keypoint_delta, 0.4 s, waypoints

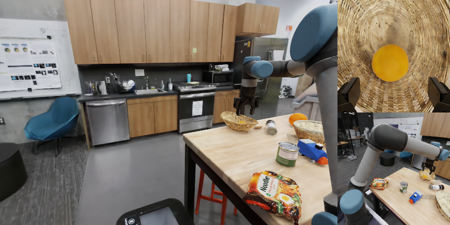R 425 292 877, 0 100 1, 99 0 16, 72. Camera 399, -1 30 95, 100 2 0

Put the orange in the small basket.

R494504503495500496504501497
